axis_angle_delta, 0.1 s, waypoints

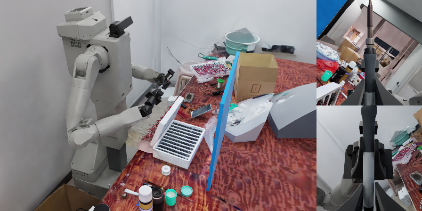R 340 59 344, 7 97 22, 78 8 -62, 16. L 372 71 387, 36 -88 32, -78 -9 62, 13. Camera 882 -1456 1317, -28 78 -56, 94 34 0

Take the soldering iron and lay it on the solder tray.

right position: -0.1 -0.3 0.0; rotation: -0.30 -0.95 0.08 0.1; gripper: 3.4
left position: -0.2 0.0 0.0; rotation: -0.04 0.13 -0.99 0.4; gripper: 0.0
